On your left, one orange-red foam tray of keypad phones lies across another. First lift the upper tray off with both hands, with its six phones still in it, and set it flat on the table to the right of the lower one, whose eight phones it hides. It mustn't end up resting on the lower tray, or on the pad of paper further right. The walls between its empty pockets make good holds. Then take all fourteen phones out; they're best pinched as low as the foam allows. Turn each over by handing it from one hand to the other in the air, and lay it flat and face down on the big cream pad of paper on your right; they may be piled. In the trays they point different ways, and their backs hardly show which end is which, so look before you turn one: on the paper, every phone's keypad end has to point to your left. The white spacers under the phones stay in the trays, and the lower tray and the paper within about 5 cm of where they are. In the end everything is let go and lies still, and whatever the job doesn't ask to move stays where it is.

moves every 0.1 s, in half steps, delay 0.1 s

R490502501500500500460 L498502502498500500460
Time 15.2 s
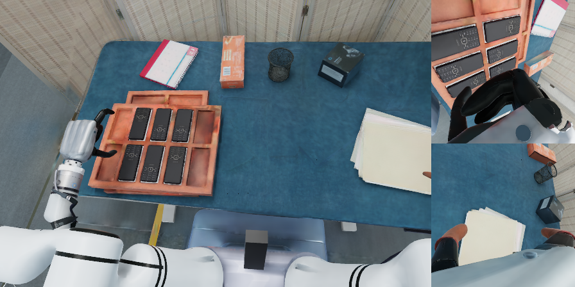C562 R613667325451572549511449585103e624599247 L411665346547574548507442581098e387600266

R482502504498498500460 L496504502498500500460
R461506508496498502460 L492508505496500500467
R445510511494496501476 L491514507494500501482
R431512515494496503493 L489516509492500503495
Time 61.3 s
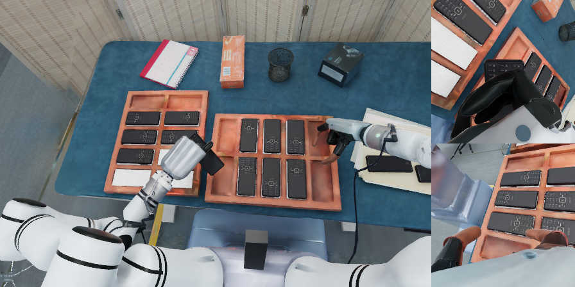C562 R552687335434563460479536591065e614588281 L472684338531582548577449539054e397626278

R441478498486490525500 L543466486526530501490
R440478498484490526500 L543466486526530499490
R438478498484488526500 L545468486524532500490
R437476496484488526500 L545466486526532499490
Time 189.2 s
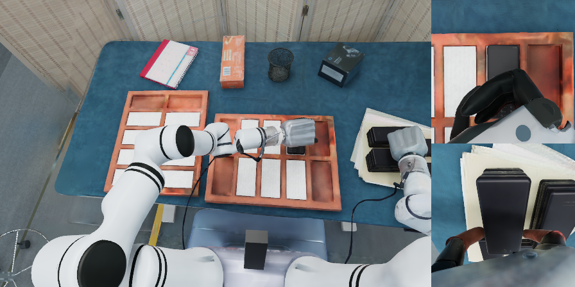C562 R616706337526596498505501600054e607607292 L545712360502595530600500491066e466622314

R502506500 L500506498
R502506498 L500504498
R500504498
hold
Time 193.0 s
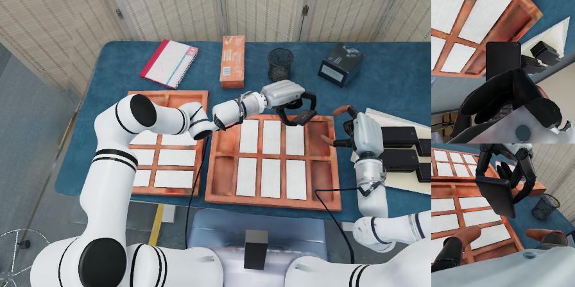C562 R560680352428539558550471582065e606631279 L545677360563563455573470561054e450607321

R477494510508502517500 L500480504485490489490
R475490514512504521500 L502476500479488486490
R473494511510502517500 L502476502483490490490
R481496512508504515500 L502482504487492491490
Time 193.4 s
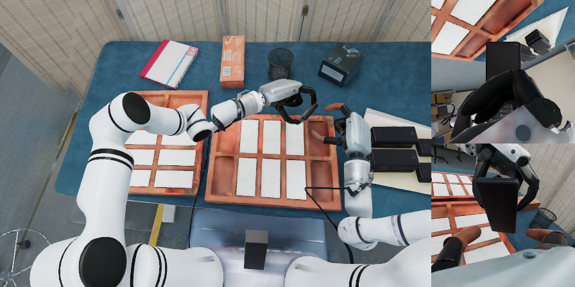C562 R555678355425526561555473579065e602637278 L545673360571552452567473569054e448606321

R483496512508504515500 L504484500487492491490
R481498510507502513500 L504486498487494491490
R489498507505500508500 L504488500489496493490
R489498507502500504500 L504494500496496496490
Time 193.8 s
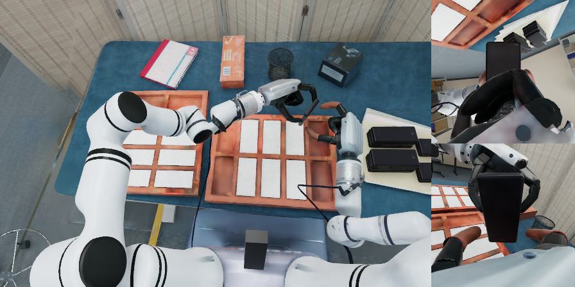C562 R552678357424516563559474577065e598641278 L546671359576543451562475574054e447606321

R487496509502500504500 L506496497498496498490
R487496509502500504500 L508496497496498496490
R491498507 L506496497
R492500505 L506498497
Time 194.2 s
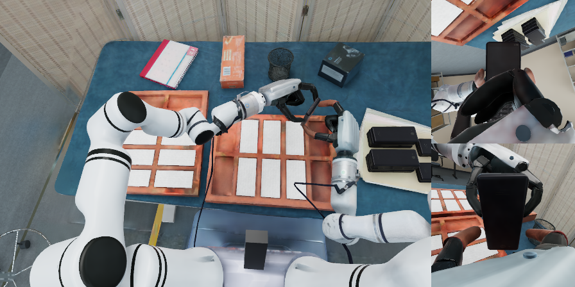C562 R550677358424513564559474576065e597642278 L547670359577541451561476576054e447606321

R494500503500500502490 L504498498
R496500502500500500490
R498500500
hold
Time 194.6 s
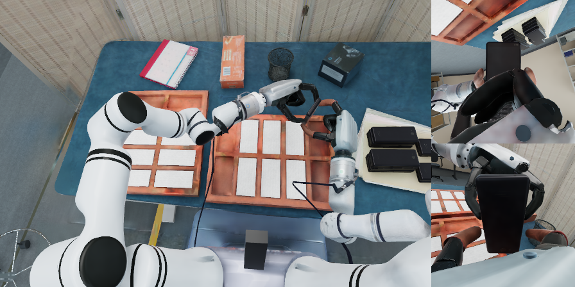C562 R550677358424513564559474576063e596642279 L547670359577541451561476576054e447606321

hold
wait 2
R500500500500500500473
R500500500500500500473
R500500500500500500485
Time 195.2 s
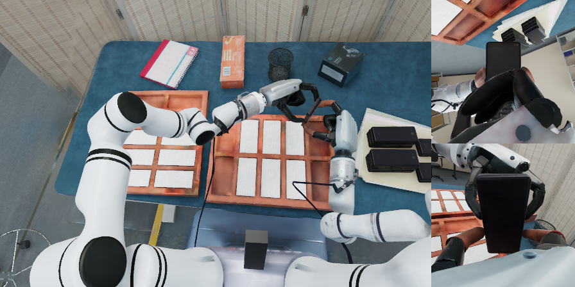C562 R550677358424513564559474576054e596642279 L547670359577541451561476576054e447606321

R500500500500500500485
R500500500500500500485
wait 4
L500500500500500500525
L500500500500500500525
L500500500500500500512
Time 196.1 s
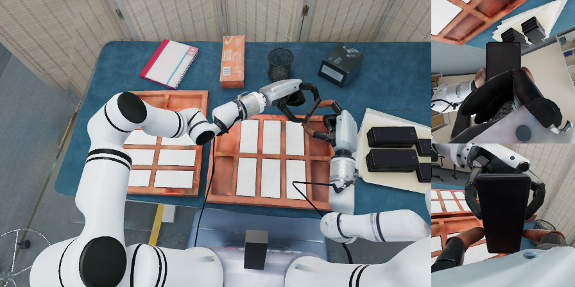C562 R550677358424513564559474576054e596642279 L547670359577541451560476576065e447606321

hold
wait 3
R508500495 L493500507
R513502491 L485498512
R533506489497498494490 L466498521
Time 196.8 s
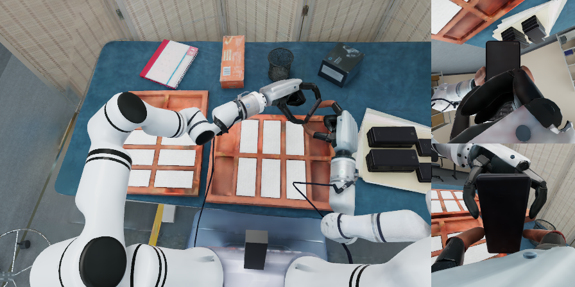C562 R551678358424513564559474576054e598641278 L546669359577540451561476576066e446606321

R547510489493498487490 L448496527
R560512492488498477490 L440498524
R558514494485496471490 L439500516
R560514500485494467490 L444502507
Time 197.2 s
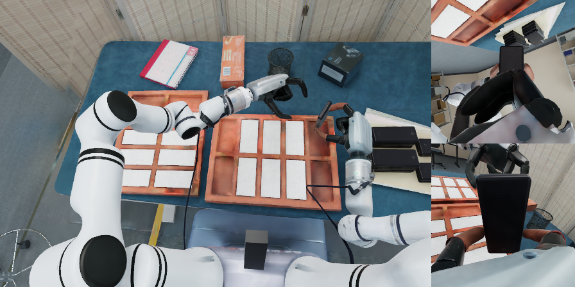C562 R561680356426530560554472579054e604634278 L536669363577540451561476576066e441604320

R558514500483494468490 L452500505
R557514503483494468490 L464500503
R557514503483494468490 L470500503
R559514502483494468490 L480500502
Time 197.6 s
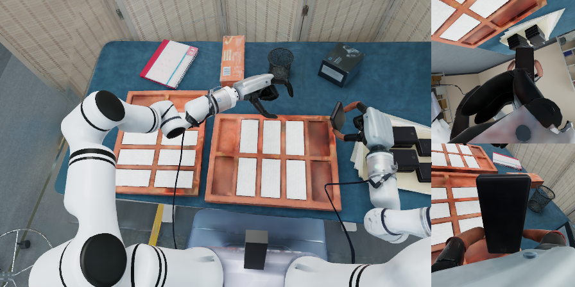C562 R573684356434554552543471585054e611622279 L528669363577541451561476576066e437603320

R559512502485494467490 L486500503
R557512503485494465490 L492500501
R557514503483494468490 L494500503
R557514503483494468490 L496500502
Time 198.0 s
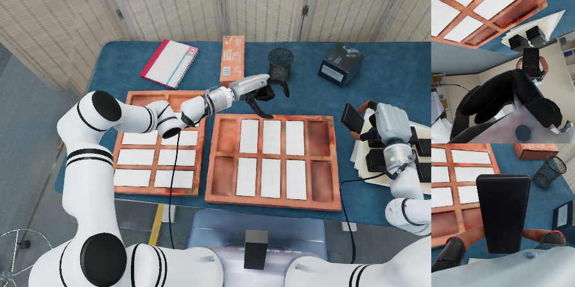C562 R585687356448574542532472590054e613611282 L527669364577541451561476576066e436603320

R559514504483494466490
R557512505483494468490
R559512504485496467490
R559512504485496467490
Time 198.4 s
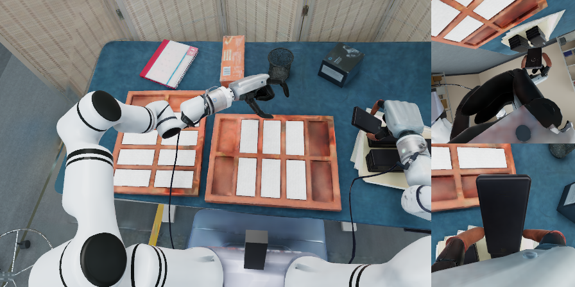C562 R597690357467590529522477595054e612602285 L527669364577541451561476576066e436603320

R557514505483494468490
R559512504483494468490
R559514504485494467490
R557518505485494467490
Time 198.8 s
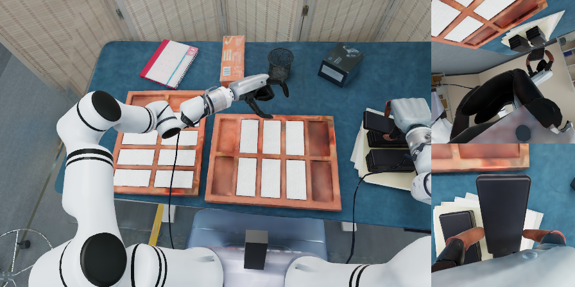C562 R609694357489598517513485598054e610598288 L526669364577541451561476576066e436603320

R555520505483496468490
R530512503490498481490
R520516504492496483490
R526524501490496477490
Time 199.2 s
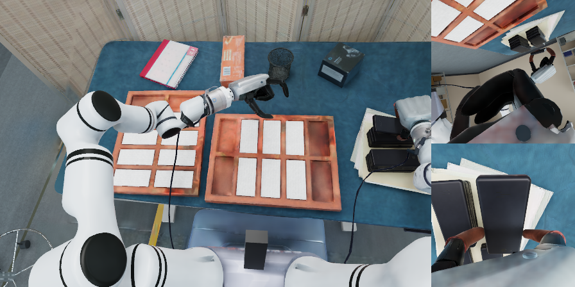C562 R618697357507599508508492599054e607597292 L526669364577541451561476576066e436603320

R522520502490498481490
R512520503490498483490
R508520503492498483490
R502520502493498487490
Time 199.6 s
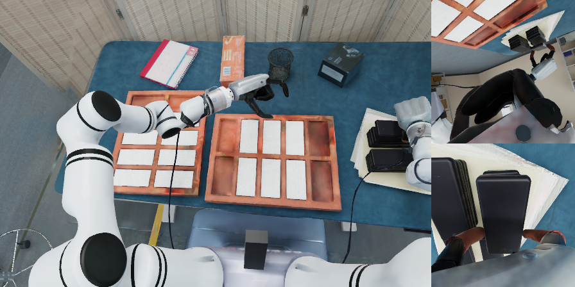C562 R621702357521598501506498600054e604600295 L526669364577541451561476576066e436603320

R502514502495498490490
R502510504
R502512502500500496490
R502514500
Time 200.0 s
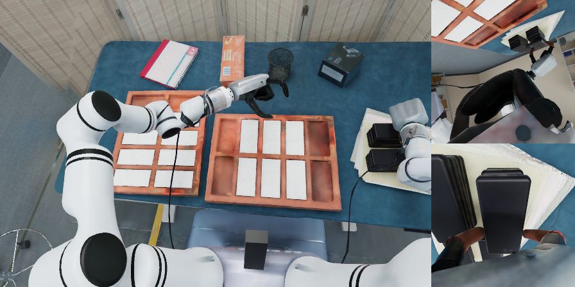C562 R622705358525597498505500600054e601603297 L526669364577541451561476576066e436603320

R502508500498500498490
R504504502
R502504502
hold
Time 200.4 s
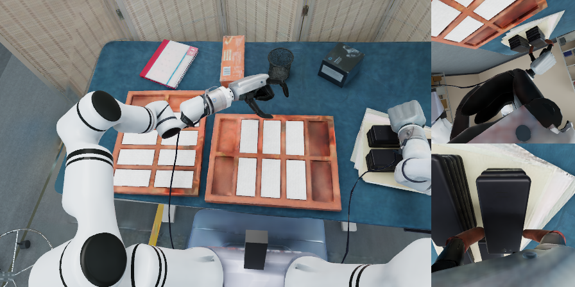C562 R622706358526597498505501600054e601604298 L526669364577541451561476576066e436603320

hold
hold
hold
R502500500502500500526
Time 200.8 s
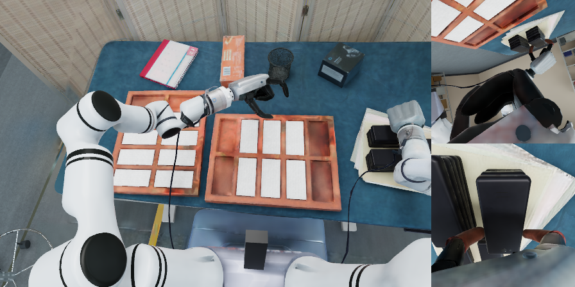C562 R622706358526597497505501600054e601605298 L526669364577541451561476576066e436603320

R502500500502500500526
R500500500500500500511
hold
hold
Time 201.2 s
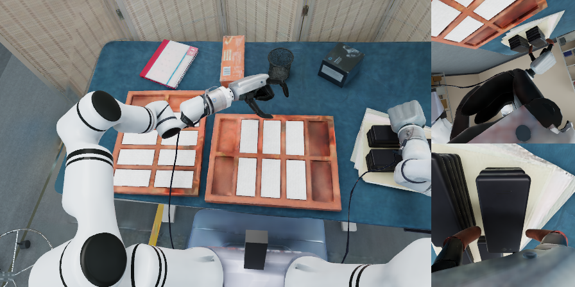C562 R622706358526596498505501600065e601604298 L526669364577541451561476576066e436603320

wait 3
R500490500
R500478500
R502456502
R502440502
R502438502
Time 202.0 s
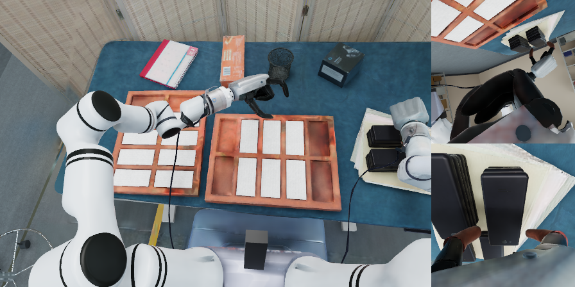C562 R622699358526597498505501600065e601598297 L526669364577541451561476576066e436603320

R500446500
R498458500
R498466500
R500478500
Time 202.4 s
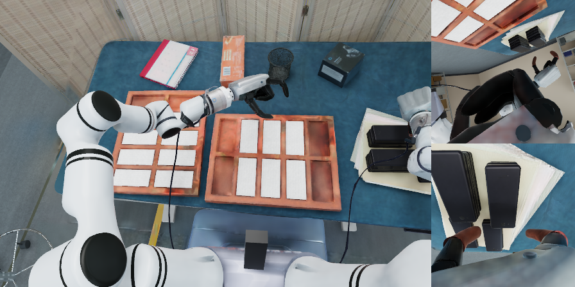C562 R622689358526597498505501600065e602589296 L526669364577541451561476576066e436603320

R500486500
R500494500
hold
hold
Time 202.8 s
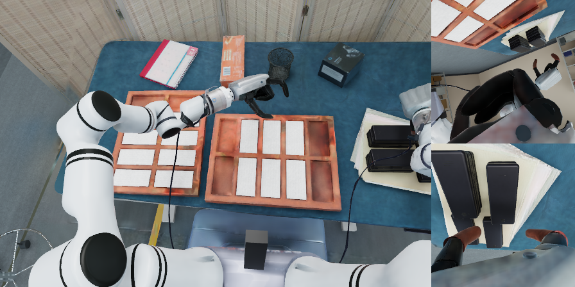C562 R622688358526597498505501600065e601587296 L526669364577541451561476576066e436603320

hold
hold
hold
hold
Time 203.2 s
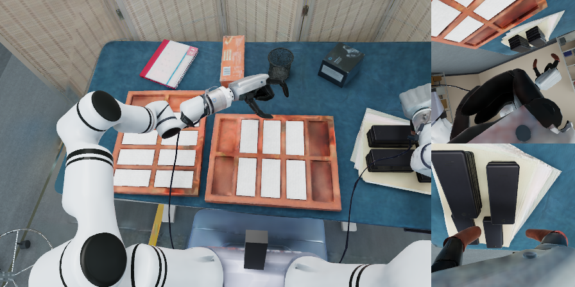C562 R622688358526597498505501600065e601587296 L526669364577541451561476576066e436603320

hold
hold
hold
hold
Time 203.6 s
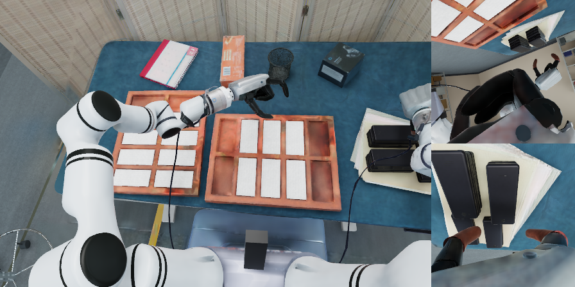C562 R622688358526597498505501600065e601587296 L526669364577541451561476576066e436603320

hold
hold
hold
hold
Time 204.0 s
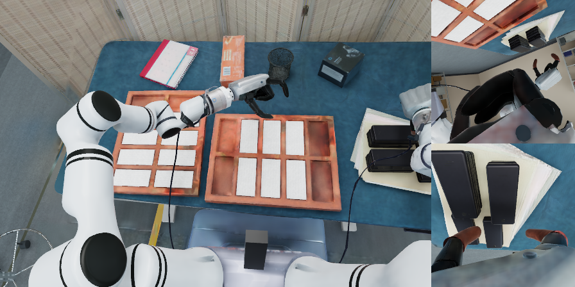C562 R622688358526597498505501600065e601587296 L526669364577541451561476576066e436603320

done
